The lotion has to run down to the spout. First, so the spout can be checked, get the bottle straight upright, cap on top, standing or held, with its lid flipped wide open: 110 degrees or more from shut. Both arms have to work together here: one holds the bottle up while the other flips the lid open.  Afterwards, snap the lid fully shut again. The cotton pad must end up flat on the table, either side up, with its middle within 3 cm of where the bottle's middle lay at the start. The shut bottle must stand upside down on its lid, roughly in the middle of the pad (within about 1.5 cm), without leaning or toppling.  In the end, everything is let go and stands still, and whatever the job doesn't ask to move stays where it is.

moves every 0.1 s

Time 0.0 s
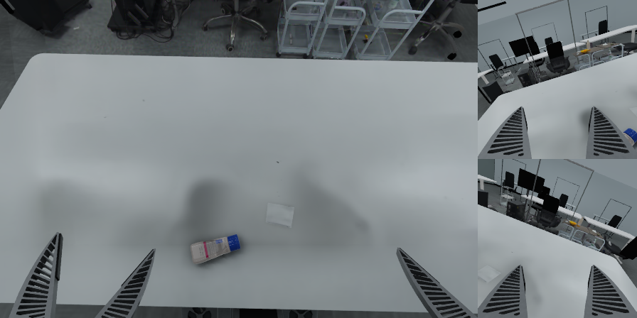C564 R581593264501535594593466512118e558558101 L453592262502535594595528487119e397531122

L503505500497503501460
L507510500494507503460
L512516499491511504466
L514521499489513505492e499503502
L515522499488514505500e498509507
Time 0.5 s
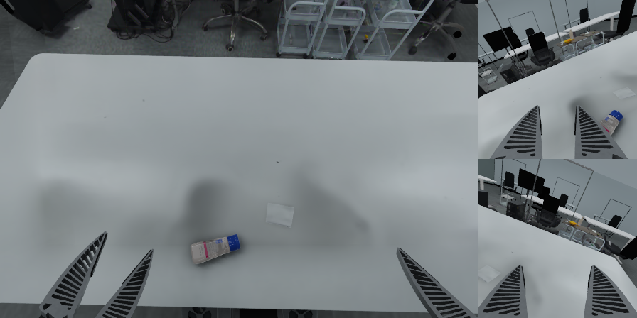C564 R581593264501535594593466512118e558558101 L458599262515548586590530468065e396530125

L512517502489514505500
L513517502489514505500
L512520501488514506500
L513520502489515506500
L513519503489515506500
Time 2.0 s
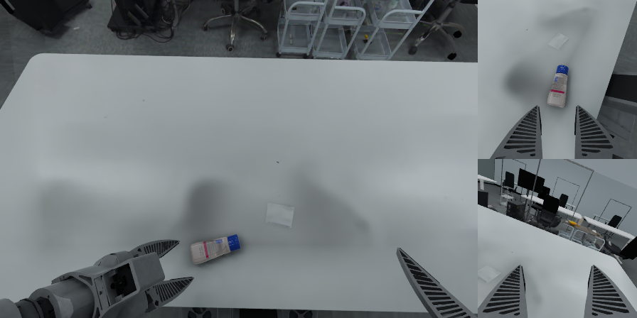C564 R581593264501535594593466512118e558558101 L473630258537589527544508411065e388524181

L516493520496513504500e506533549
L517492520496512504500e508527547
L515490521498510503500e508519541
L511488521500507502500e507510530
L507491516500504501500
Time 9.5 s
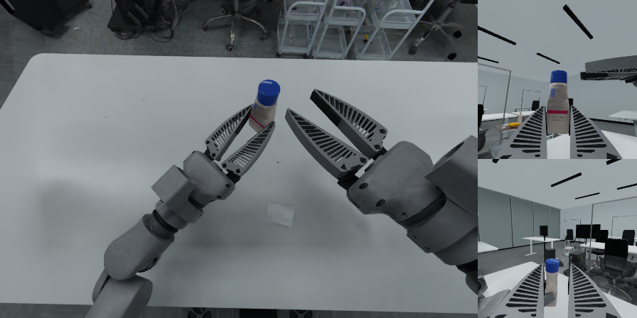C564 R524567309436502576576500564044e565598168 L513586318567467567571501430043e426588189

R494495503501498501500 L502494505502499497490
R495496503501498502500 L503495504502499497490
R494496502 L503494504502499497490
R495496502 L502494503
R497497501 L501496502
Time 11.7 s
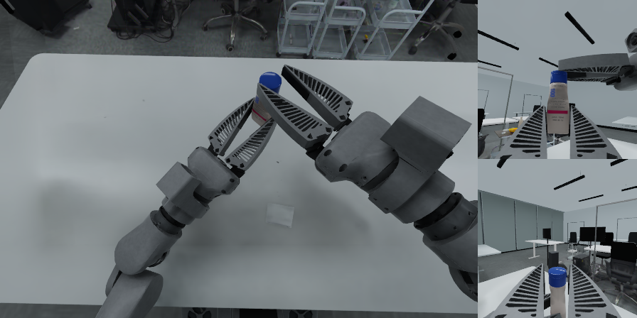C564 R514564318433500574574500567044e562597177 L514584320564463567572500431043e430589191

R498501505
R498500505
R498500505
R499499504
R500500502
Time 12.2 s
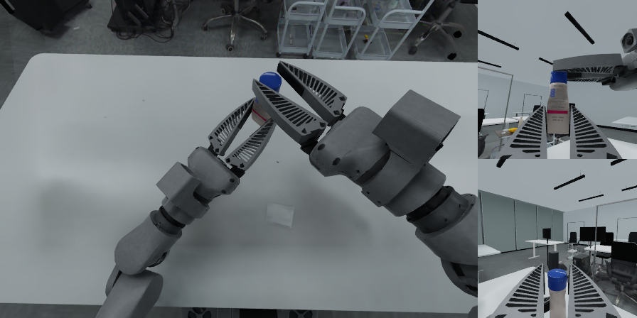C564 R512564320433500574574500567044e561597179 L514584320564463567572500431043e430589191

hold
hold
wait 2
R501501501500500500495
R501501501500500500495
R501500500500500500494
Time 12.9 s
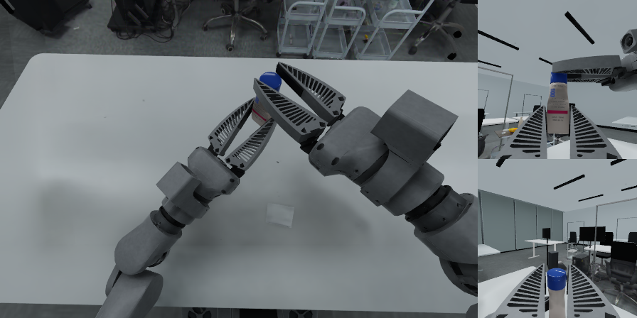C564 R512565320433500574574500567039e561597179 L514584320564463567572500431043e430589191

R501499500500500500494
R501499500500500500494
R501499500500500500494
R501500500500500500494
R501500500500500500495
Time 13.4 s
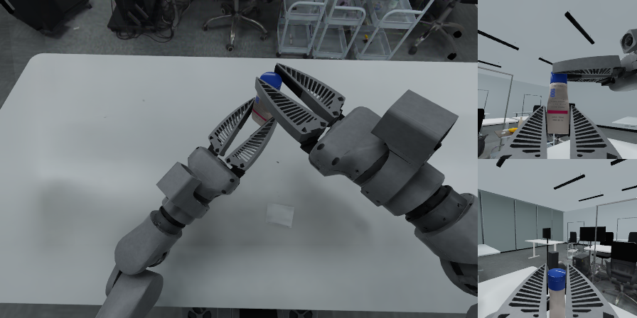C564 R512565320433500574574500567033e561597179 L514584319564463567572500431043e430589191

R502498501494500506495
R502497502489500512507
R501497502487500515500
R501497502487500515500
R501497502487500515500
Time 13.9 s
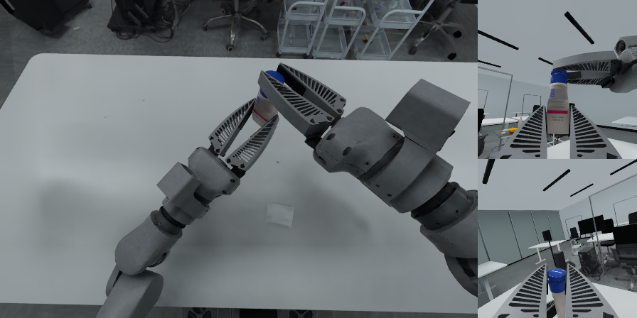C564 R514564321433500574571528564033e554594183 L514584319564463567572500431043e430589191

R501497502487500515500
R501497503487500515500
R501497503487500515500e489493513
R501498503487500515500e491493513
R502499502487500514500
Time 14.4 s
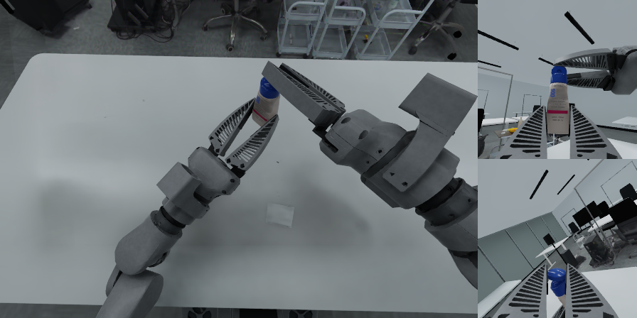C564 R515563322433500574560559554033e547591189 L514584319564463567572500431043e430589191

R501499502492500508500
R499499501497500503500
hold
hold
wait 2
R499499500506500494514
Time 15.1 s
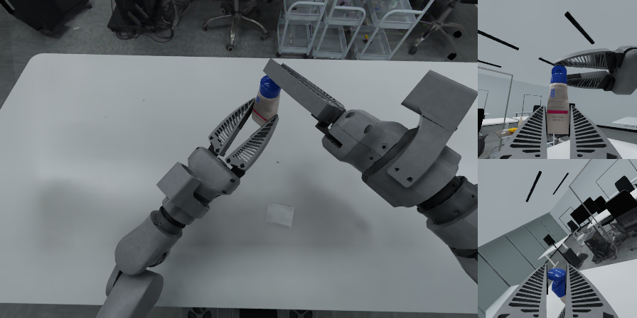C564 R515562322433500574558563552035e545589191 L514584319564463567572500431043e430589191

R499499500511500488510
R498505498513500485506
R498510496512500485500e535516479
R499510497512500485500e536513483
R503509499512500484500
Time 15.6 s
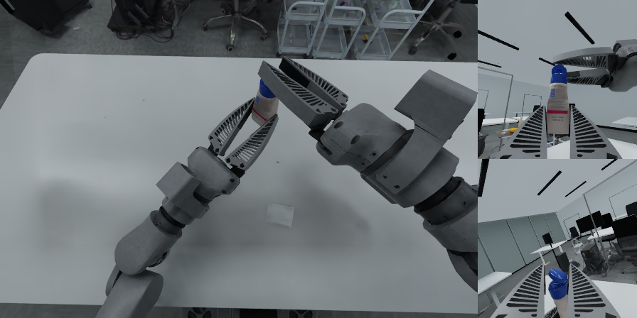C564 R514562322434499575570534563042e558595186 L514584320564463567572500431043e430589191

R506504503512500485500
R507500506511500486500
R509499508507500490500
R510497509504499494500
R507498507502499497500
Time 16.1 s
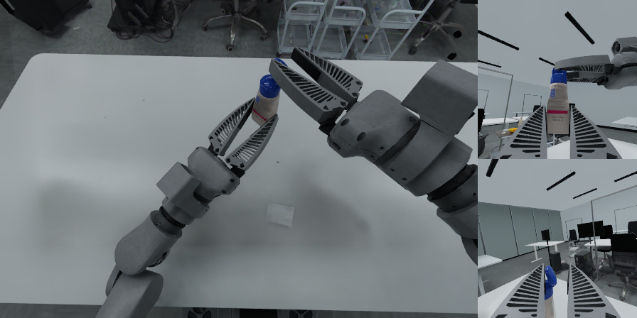C564 R519561326433500575574514566042e567596187 L514584320564463567572500431043e430589191

R506499506500500500500
R506501506498500502500
R506501505497500503500
R502501503498499503500
R501501502498499503500
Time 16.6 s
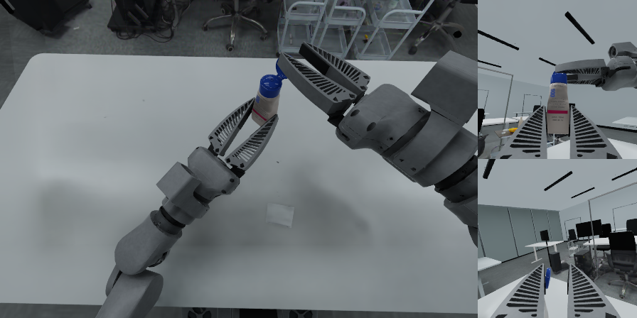C564 R522561329434500575574517565042e568595190 L514584320564463567572500431043e430589191

R502501502497499503500
R502502502497499504500
R501502502497499504500
R501502502496499504500
R500501501497499503500
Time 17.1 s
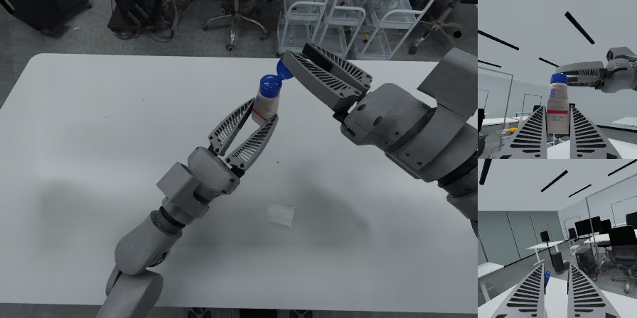C564 R524562330434500575572525564042e567595192 L514584320564463567572500431043e430589191

hold
R498501499
R498501499
R498500499
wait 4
R494502495
R488503490
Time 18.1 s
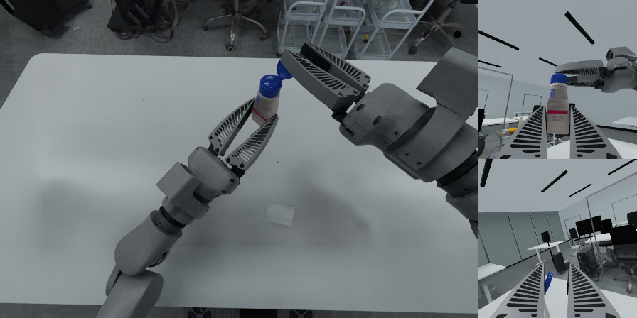C564 R522562329433500574571526565042e566595192 L514584320564463567572500431043e430589191

R485503486
R486503486
R487501487502501497500
R488498489504501495500
R489496489505501493500
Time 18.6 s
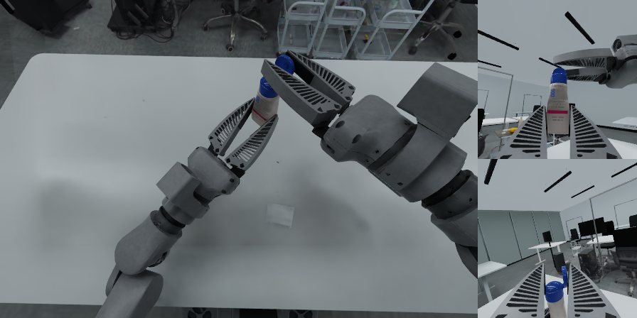C564 R515560323433499574572521566042e564596185 L514584320564463567572500431043e430589191

R489497488506501492500
R488500488507501492500
R488503488506501492500
R493504492504501495500
R495504493503500496500
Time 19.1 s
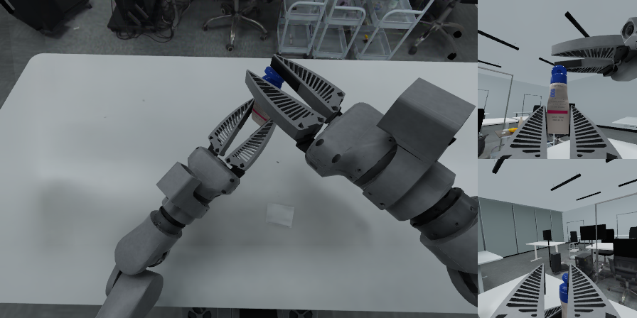C564 R509559318433499574574507567042e566597180 L514584320564463567572500431043e430589191

R494506494503500495500
R494506494504500495500
R496505495503501496500
R497506496
R498506497
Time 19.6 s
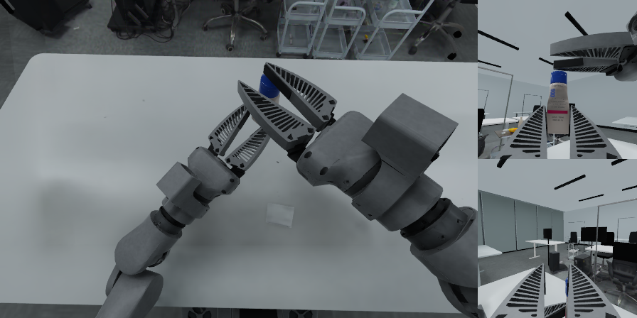C564 R507561315433500574574501567042e568598177 L514584320564463567572500431043e430589191

R498506497
R499505498
R500505499
R500506500
R500506500
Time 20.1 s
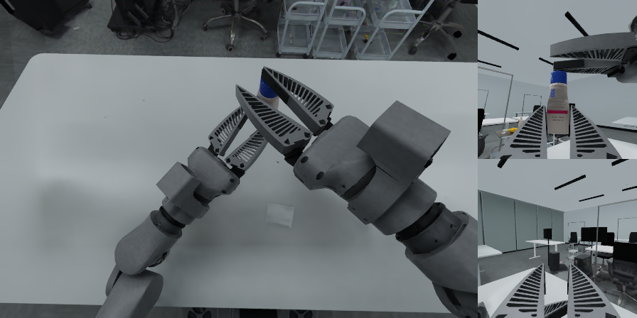C564 R506562315433500574574500567042e567598175 L514584320564463567572500431043e430589191

R501505500
R501503500
R501503500
R501503500
R501503500
R501503500
R500502500
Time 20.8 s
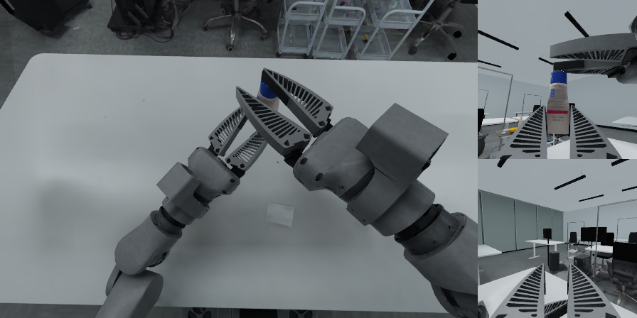C564 R506563315434500575575500566042e568598174 L514584319564463567572500431043e430589192

hold
hold
R505501498500500500519 L499510499504500503490
R510500496500500500519 L499520499507500506490
R515496494500499500511 L496517496511500510490
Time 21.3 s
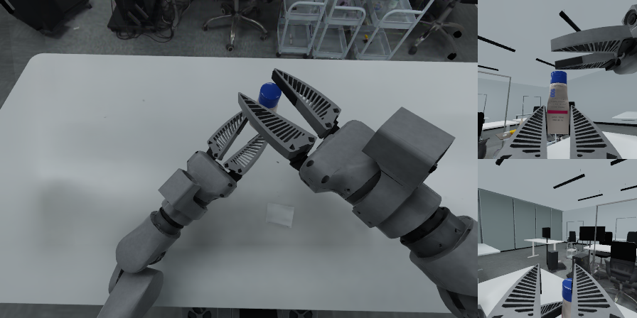C564 R509564314434501575575500566059e569598173 L513590319567463564572509431043e431589195

R516494491 L491509492513500513490
R517494490 L487505489514500514490
R517494490 L484504489514500514490
R516496490 L484503489514500514490
R516498489 L484502489515499514490
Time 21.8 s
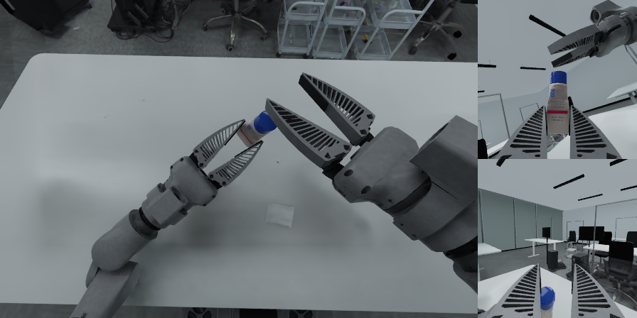C564 R519563310434501575575500566059e573598171 L507593312576466555565542437043e428585200

R513505489499497499500 L484501489515499514490
R510510489499495498500 L484500489514500513490
R507514490498495497500 L483500489514500513490
R505516491498495497500 L483501489514499514490
R504517492498495497500 L483500489514499513490
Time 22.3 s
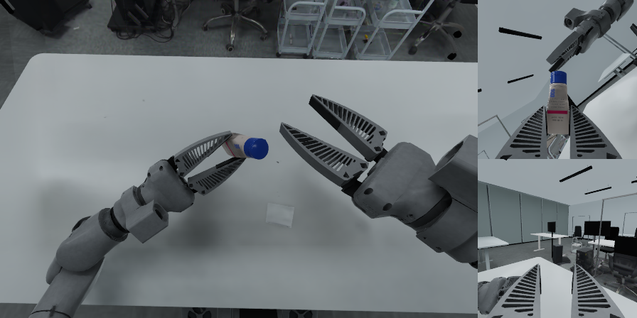C564 R524570306429507570570498571059e579598170 L500594306583473548551571451043e422580202

R504518493498495496500 L484501487514500513490
R503517493499495496500 L485502488514500513490
R503516493499494497500 L483501487514500513490
R503517493498494497500 L481503485515501515490
R503517494498495497500 L479499487516500515490e473479490
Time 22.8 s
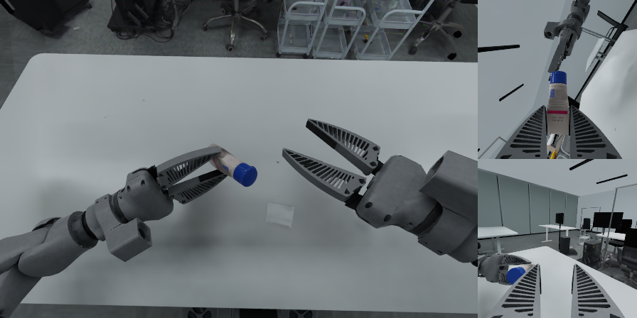C564 R525581302424515563564497577059e586597170 L493595299589483542532590471042e410572199

R502515494499495497500 L482499488515500514490
R502515495499495496500 L485504487514500514490
R502516495499495496500 L486505486513499513490
R502515496499495496500 L487505485513499513490e479483478
R501516495499495496500 L488507484513500513490e476476480
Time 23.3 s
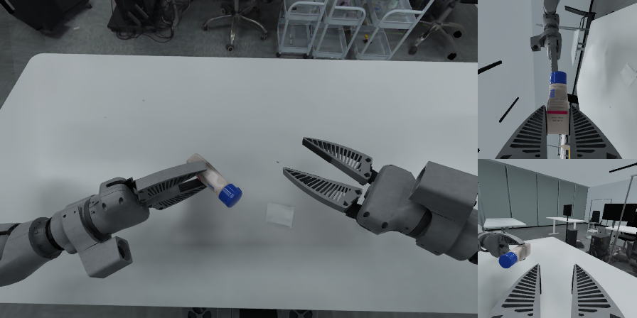C564 R527591299421523556557496582059e591596171 L487596293592494540509599495042e401567189

R500516496499495496500 L486508484514500515490
R500516496499495496500 L487508485514499515490
R501516496499495496500 L488508483513499514490
R501516495498495497500 L489510482513500514490e485478476
R501516496498494497500 L490510482513500514490e486477477
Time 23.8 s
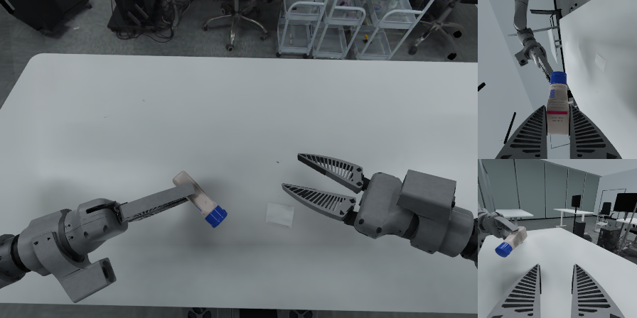C564 R527602296418531548550496587059e595594173 L480598285591507541483597519042e394557178

R501516496499494496500 L489510482514500514490
R502516497500495496500 L490510481513500513490
R501516496499495496500 L491511480513500513490
R501516496499495496500e517492507 L492511479513500513490
R501515497499495496500e519491508 L493512479513500513490
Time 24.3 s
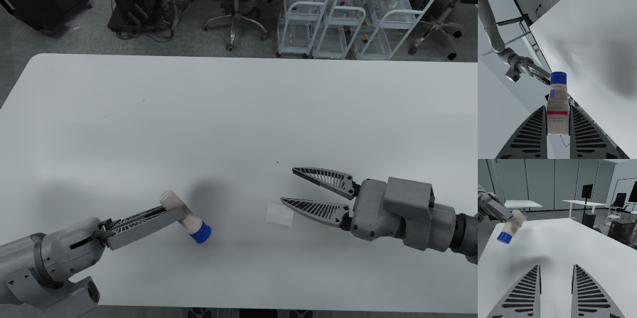C564 R528612293417539540541496591059e600592175 L475602278587519545461582542042e390550164

R503515497499495496500 L494512479513500513490
R502514497499495497500 L494511479513500513490
R501515496499495497500 L493510479513500512490
R502516497499495496500e513492510 L493509479512500512490
R501515497499495496500e515491512 L493508480513499512490
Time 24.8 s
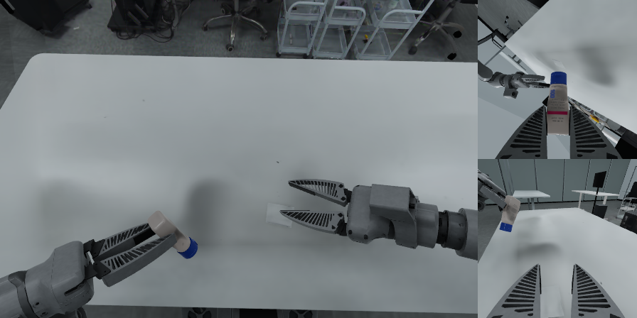C564 R529623290417546531533497594059e605589179 L470606269581528551443557559042e391547148

R503514499499495496500 L493508480513499512490
R502514499499495497500 L491508481513499513490e506490469
R502514498499495497500 L491508482514499513490e506489471
R502514498499495497500e510492513 L492508481514500512490
R502513499499495497500e512490513 L492506483512500511490
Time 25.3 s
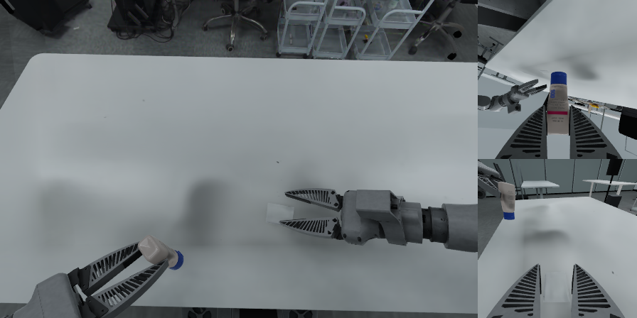C564 R529634287418553522525499597059e609587183 L466611260574534558433527569042e395543134

R504509502500497497500 L493504487510499510490
R502505502500497498500 L494503489509499508490
L496500494506500504490
R500500502501498499500 L497500495504500503490
R499502501e509492506 L498502494504500504490
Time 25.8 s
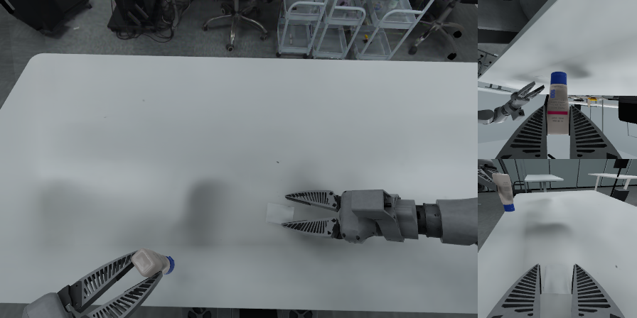C564 R530638286419556518521500598059e611585186 L464612256570535563430511571042e398542126

R499502500500498499500e511491507 L498502494505499504490
R503499504 L498501495504500503490
R501497504 L498501496504500503490
R498499501500498500500 L498501496504500503490
R498500500e505495507 L498501496503499503490
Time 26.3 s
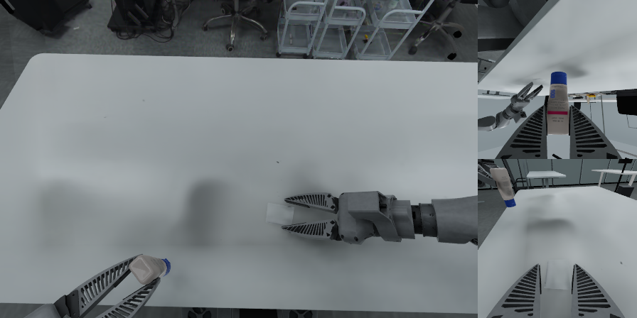C564 R531641285420558515519501598059e613583188 L463613254567535565430502571042e400542123

R499498503e506494506 L498501497502500502490
R500495505 L500500498
R499494504
R497494503
R497494502
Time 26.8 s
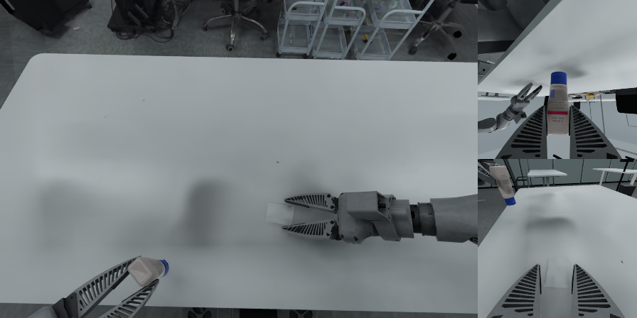C564 R531642286420558515519500598059e614582189 L462614253567535566430501571042e400542122

R497494502
R498496502
R499497502
R499498501
hold
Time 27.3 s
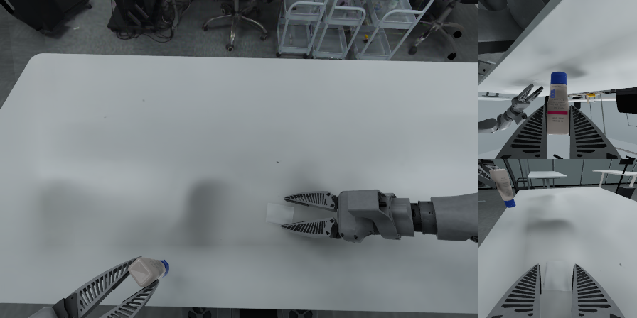C564 R530640286419557516519500598059e614582189 L462614253567535566430500571042e400542122

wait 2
R499501500
R498503500
R498505501
R499504501
R499505502
R499506501e503497502
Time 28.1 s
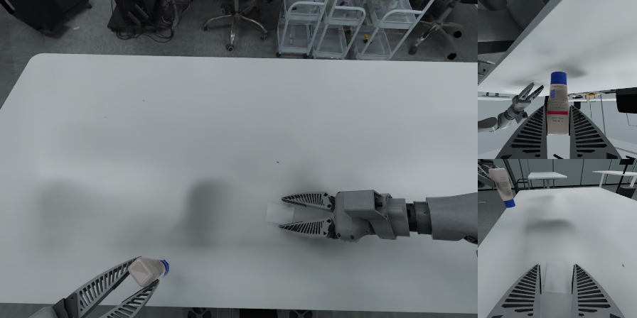C564 R529642286419557515519500598059e613582190 L462614253567535566430500571042e400542122

R499506502e504497502
R502502503
R501502502500501499500
R500504501
R500505499
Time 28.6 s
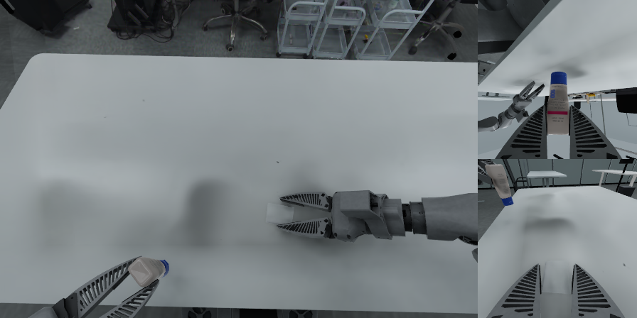C564 R529643287420557516519500598059e614582190 L462614253567535566430500571042e400542122

R501504500
R501504500
R501504500
R501504500
R501505500
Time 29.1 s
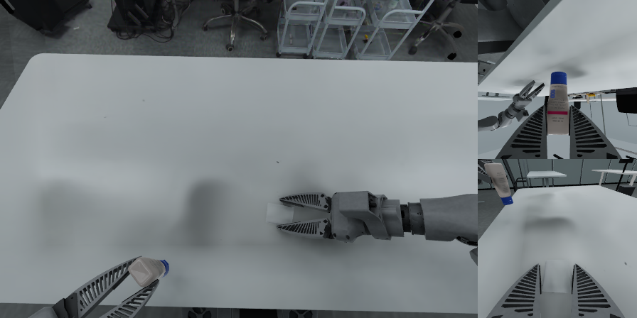C564 R528644287419557516519500598059e614582190 L462614253567535566430500571042e400542122

R501505501
R501504501
R501504501e504497501
R501504500e504497500
R500500500
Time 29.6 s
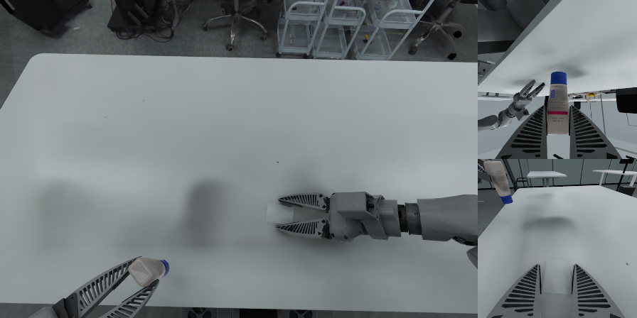C564 R528645287419557516519500598059e614581191 L462614253567535566430500571042e400542122

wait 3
R501502500
R501503500
R501503500
R501502500
R500502500
R500502500
R501502500
R501502499
R501502499
hold
R500502499500500501495
R500502499500500501495
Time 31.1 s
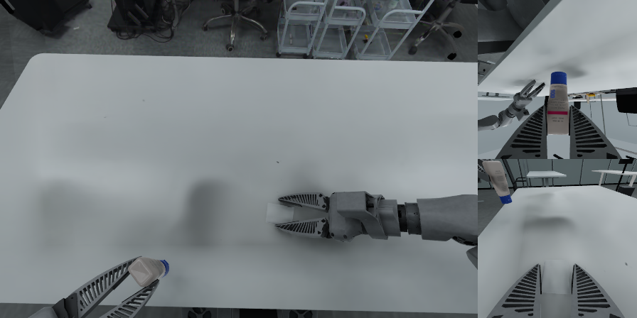C564 R528645287419557516519500598057e614581191 L462614253567535566430500571042e400542122

R500502499500500500494
R500502499500500500494
R501502498500500500494
R501502498499500500494
R501502499499500500494
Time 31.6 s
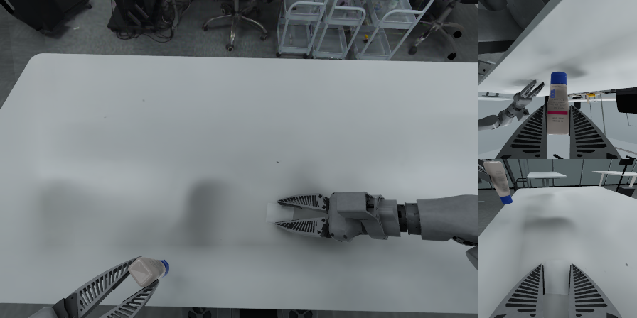C564 R528645287419556516519499598045e614582191 L462614253567535566430500571042e400542122

R501502499499500500494
R501502499500500499494
R500502498500500499494
R500502498499500500495
R500502498499500500495
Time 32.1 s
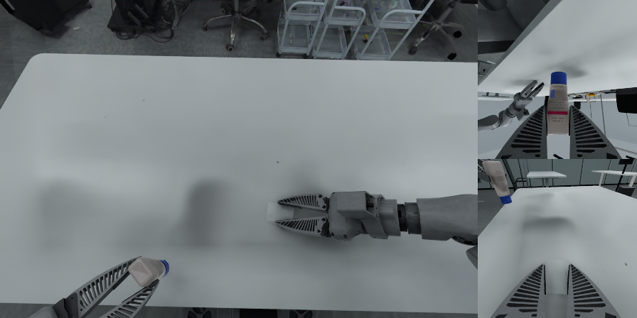C564 R528645287419557516519500598041e614581191 L462614253567535566430500571042e400542122

R500502498500500500507
R500502498
R500502498
R500502498
R500502498
R500501498
R500502498
R500502498
R496490496499500500508
R492478494
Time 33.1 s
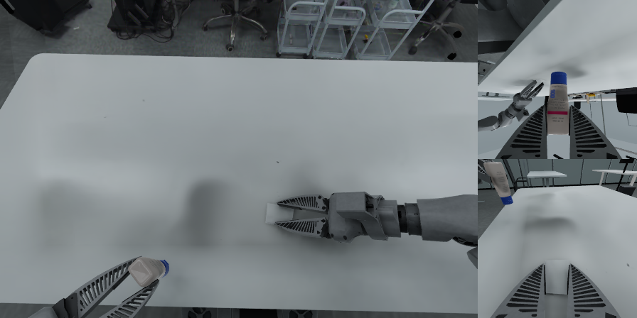C564 R527643286419557516519500598041e614581190 L462614253567535566430500571042e400542122

R481477490
R472486484
R468491481
R467494480
R465496479
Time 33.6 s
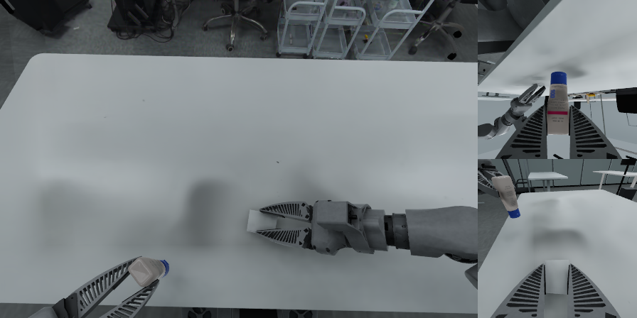C564 R514637279419557516520500598042e615582187 L462614253567535566430500571042e400542122

R465498480500499500500
R466499481
R466498481
R467498481
R479498489e488509495
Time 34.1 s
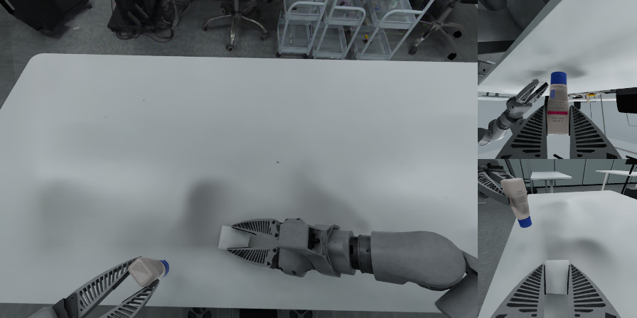C564 R498637270420557515519500598042e611586185 L462614253567535566430500571042e400542122

R483503491e488509495
R482507490
R482507489
R486505493
R488504494
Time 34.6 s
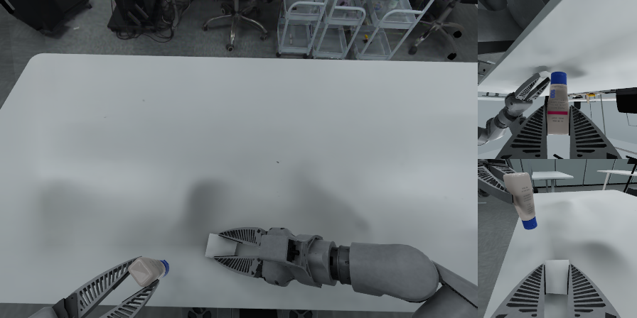C564 R491641266419557515519500598042e606588183 L462614253567535566430500571042e400542122

R490503495
R493502496
R496501498
R498502499
R499504499
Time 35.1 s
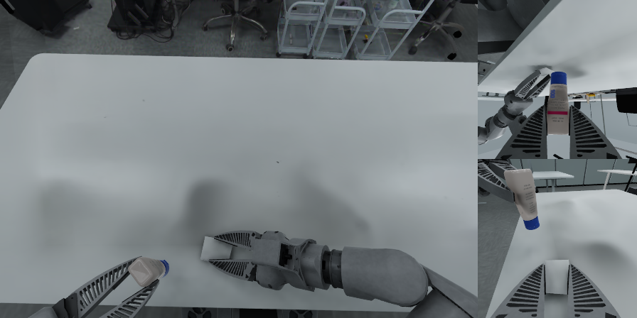C564 R489642265419557515519500598042e605589182 L463614253567535566430500571042e400542122

R499505500
R499503500
R499503500
R499504500
R499503500
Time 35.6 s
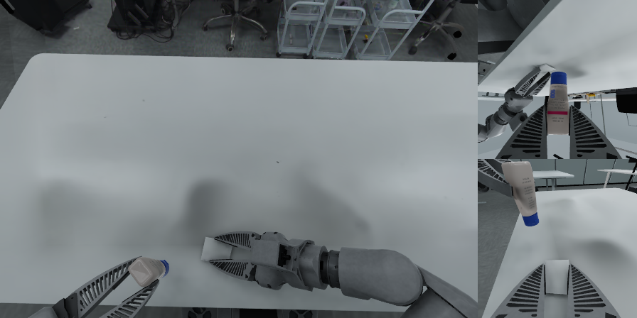C564 R489644265420557515519500598042e604590182 L463614253567535566430500571042e400542122

hold
hold
hold
R499498500500500500520
R499498499500500500520
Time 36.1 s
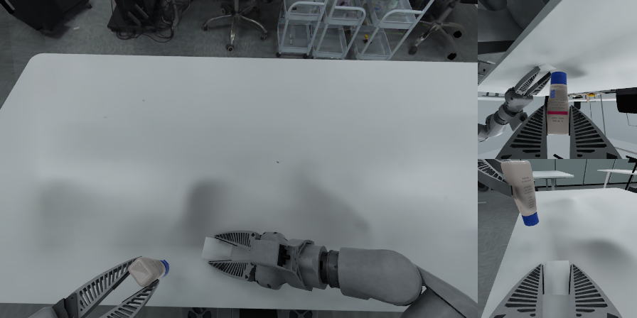C564 R488644265419557515519500598053e605590182 L463614253567535566430500571042e400542122

R500497500500500500513
R500496500
R504486500
R509477501
R517473499 L508502503
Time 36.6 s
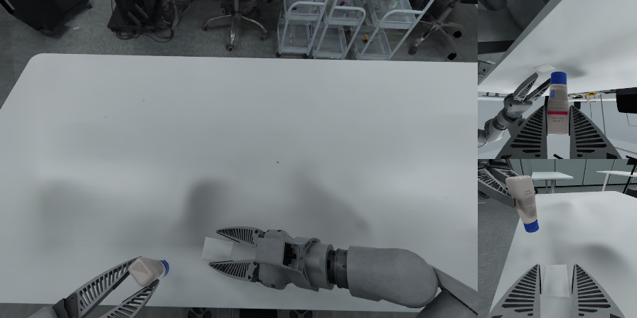C564 R491638266419557516519499598060e607588182 L463614253567535566430500571042e400542123

R523473498 L515504506
R520481498 L515504506
R524486497 L520505508
R530485498 L527508511
R527487498 L525506510
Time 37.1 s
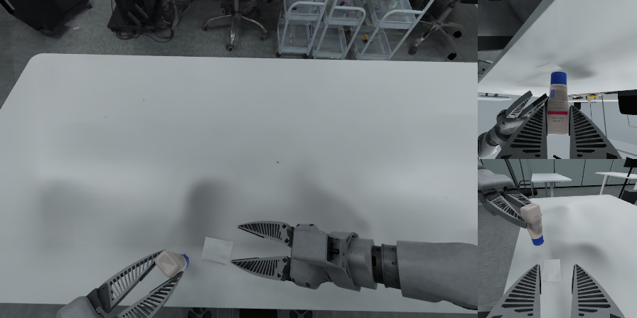C564 R503628267420557516519500598060e615583181 L473617257567535566430501571042e400547126

R526488497 L524505511
R527487497 L525506511
R526489497 L524505511
R514495496e505496494 L514502508
R511496497e502498495 L511501506
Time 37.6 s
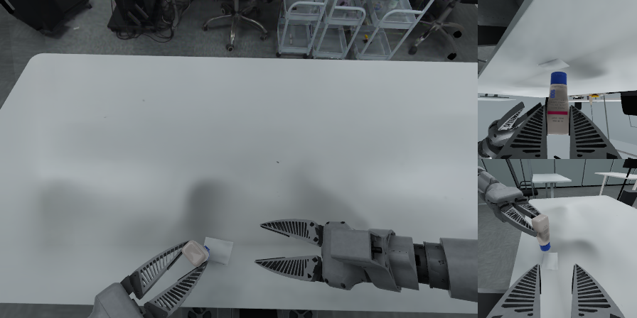C564 R514623267420557516519500598060e621578179 L483620261567535566430501571042e399553132

R512494499 L512503505
R513494499 L512503505
R511495498 L509502505
R509496498 L507501504
R507496498 L506501503
